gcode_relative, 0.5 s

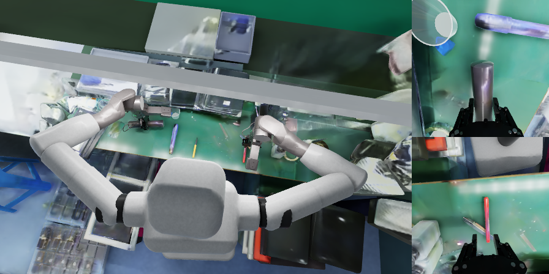R 301 -243 83, 1 0 -100, 21 98 0, 32. L 416 273 47, 0 0 -100, -100 -6 0, 37. Camera -1 -39 1139, 31 1 -95, 3 -100 0

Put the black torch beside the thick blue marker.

T1 G91 G1 X0.0 Y0.0 Z0.0 A0.0 B0.0 C0.0 S30.9
T2 G91 G1 X-9.1 Y-12.4 Z-2.1 A0.0 B-0.3 C-18.3 S0.0
